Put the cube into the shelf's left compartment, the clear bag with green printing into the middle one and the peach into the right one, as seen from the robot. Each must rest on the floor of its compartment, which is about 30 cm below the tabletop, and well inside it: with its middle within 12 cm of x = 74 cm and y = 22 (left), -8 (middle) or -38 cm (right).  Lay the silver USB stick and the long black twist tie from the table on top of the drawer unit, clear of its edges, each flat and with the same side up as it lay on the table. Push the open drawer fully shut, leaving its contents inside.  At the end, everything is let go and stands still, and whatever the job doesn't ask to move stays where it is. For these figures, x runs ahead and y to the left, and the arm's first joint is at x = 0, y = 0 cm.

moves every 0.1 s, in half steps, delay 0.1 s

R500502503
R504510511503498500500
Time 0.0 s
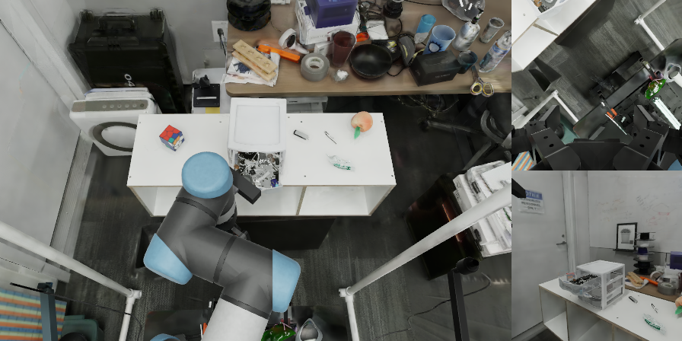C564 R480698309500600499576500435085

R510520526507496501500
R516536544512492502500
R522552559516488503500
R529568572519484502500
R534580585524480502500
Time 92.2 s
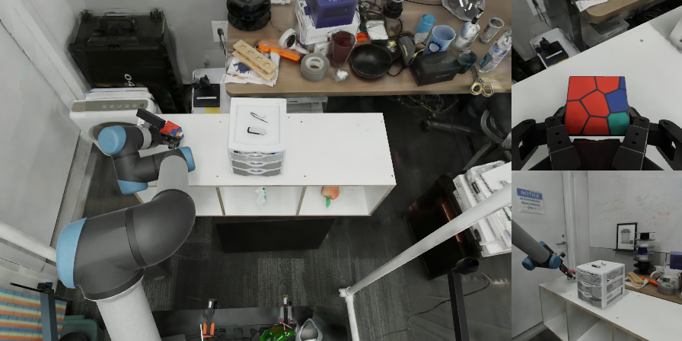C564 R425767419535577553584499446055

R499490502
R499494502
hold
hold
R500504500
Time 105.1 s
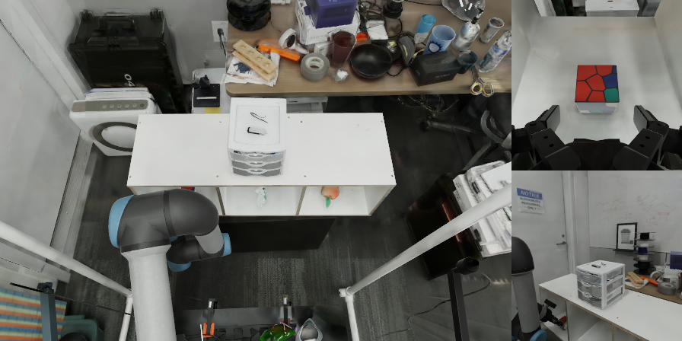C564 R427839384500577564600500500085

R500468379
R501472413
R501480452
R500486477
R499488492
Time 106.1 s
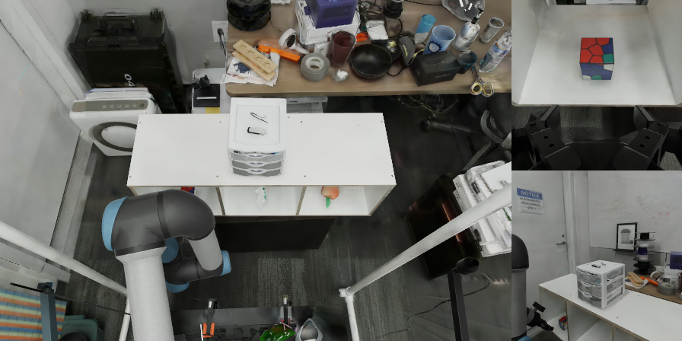C564 R427835367500577564600500500085

hold
hold
hold
hold
hold
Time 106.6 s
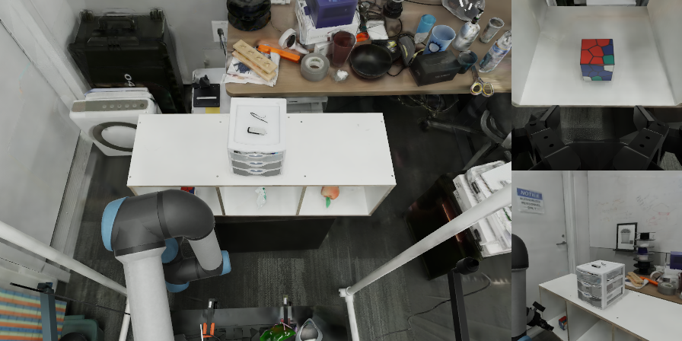C564 R427835368500577564600500500085

hold
hold
hold
hold
hold
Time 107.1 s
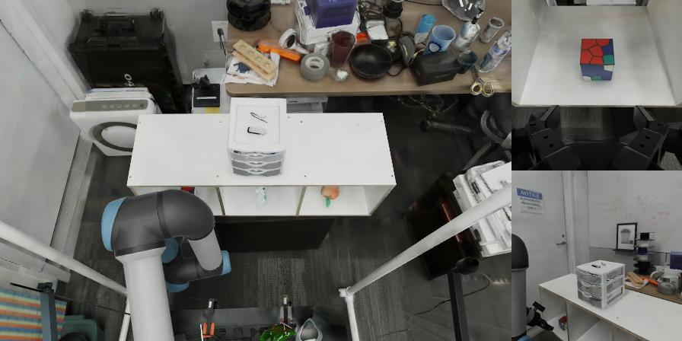C564 R427835368500577564600500500085

hold
hold
hold
hold
hold
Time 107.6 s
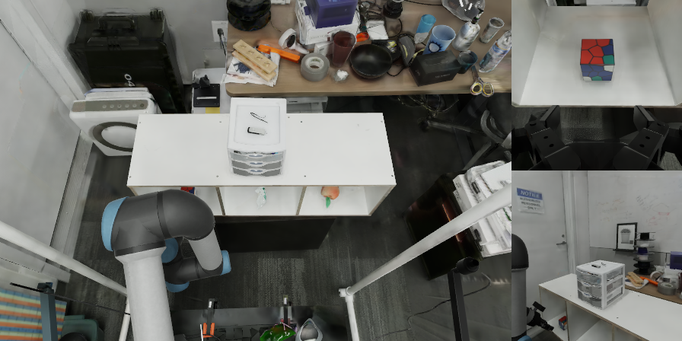C564 R427835368500577564600500500085

done
